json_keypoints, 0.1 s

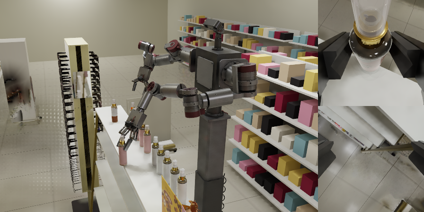R 323 -468 134, 32 1 -95, 60 -78 20, 82. L 626 267 103, 56 27 -78, 44 -90 0, 40. Camera 942 1675 848, -32 -88 -34, -94 34 0
{"right": {"points": [285.1, -468.4, 248.0, 292.7, -427.8, 124.3, 354.0, -507.2, 144.3]}, "left": {"points": [559.1, 234.1, 196.5, 639.5, 239.5, 102.7, 613.2, 293.8, 102.6]}}

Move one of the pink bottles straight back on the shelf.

{"right": {"points": [285.2, -468.3, 248.0, 292.8, -427.6, 124.3, 354.2, -507.0, 144.3]}, "left": {"points": [557.9, 234.6, 195.8, 627.7, 258.4, 100.6, 618.8, 276.3, 100.7]}}
